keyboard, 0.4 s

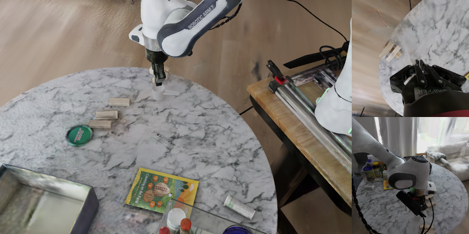R -59 783 800, -1 100 1, 25 1 -97, 12. Camera 871, 0 78 63, 100 0 0

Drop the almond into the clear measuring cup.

> a3 f11 w2 x11
